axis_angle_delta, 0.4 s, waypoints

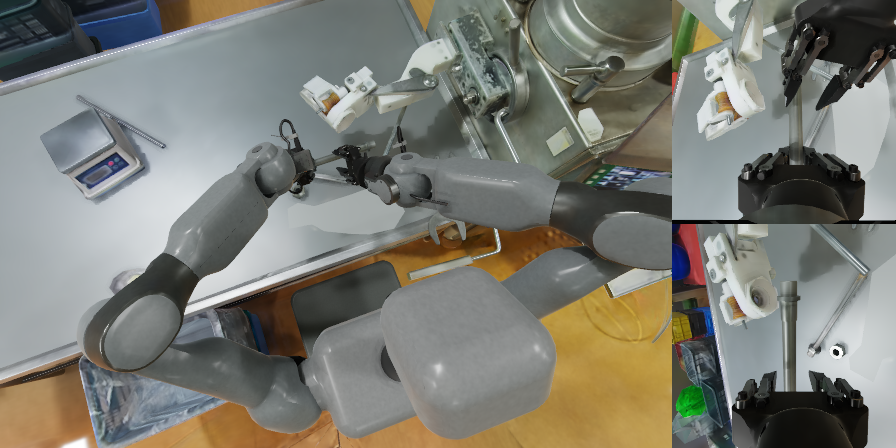R 489 -50 366, 62 26 -74, -76 0 -65, 46. L 508 11 349, 35 -40 -85, -92 0 -38, 19. Camera 115 85 1212, 24 -8 -97, -33 -94 0

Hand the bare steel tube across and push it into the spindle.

right position: 0.0 0.0 0.0; rotation: 0.87 0.46 -0.19 0.9; gripper: 4.4
left position: -0.7 -0.1 0.7; rotation: -0.70 0.36 -0.61 0.5; gripper: 0.0
